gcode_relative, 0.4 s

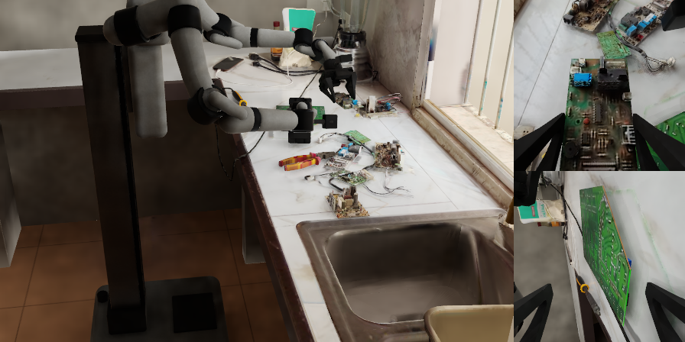R 480 -34 49, 17 92 -34, -6 -34 -94, 89. L 638 38 86, 14 -76 -64, -98 -18 -1, 65. Base. Camera 78 -1849 814, 13 88 -45, 99 -15 0

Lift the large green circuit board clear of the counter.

T1 G91 G1 X2.1 Y2.3 Z0.1 A0.0 B0.0 C0.1 S89.0
T2 G91 G1 X0.0 Y0.0 Z0.0 A0.0 B0.0 C0.0 S44.9
